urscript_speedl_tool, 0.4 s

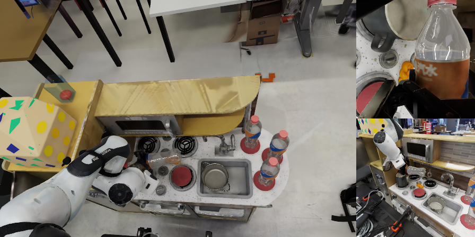R -327 960 357, -6 81 58, -13 -58 81, 65. Camera 1141, -17 85 50, 98 19 0

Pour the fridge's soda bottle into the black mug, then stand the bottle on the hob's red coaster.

speedl(in_tool([-0.001, 0.002, 0.001, -0.01, -0.01, 0.01]), a=5)
rq_move(181)
